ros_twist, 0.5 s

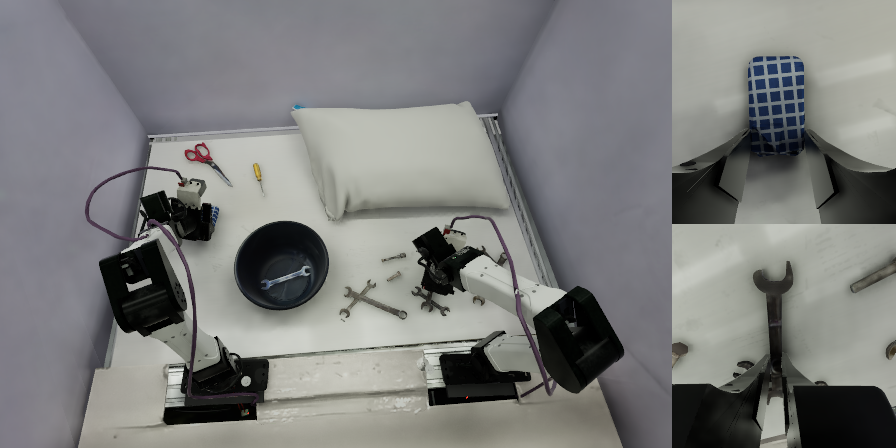R 206 -215 17, 34 -13 -93, -34 -94 1, 12. L 401 410 24, 68 -15 -71, -20 -98 1, 53. Camera -111 41 969, 47 -1 -88, -3 -100 -1

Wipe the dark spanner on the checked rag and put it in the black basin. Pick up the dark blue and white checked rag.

right_twist: {linear: {x: 0.000, y: 0.010, z: 0.139}, angular: {x: 0.01, y: 0.00, z: 0.37}}
right_gripper: {position: 0.000}
left_twist: {linear: {x: -0.039, y: -0.077, z: 0.150}, angular: {x: -0.31, y: 0.13, z: -0.07}}
left_gripper: {position: 0.012}
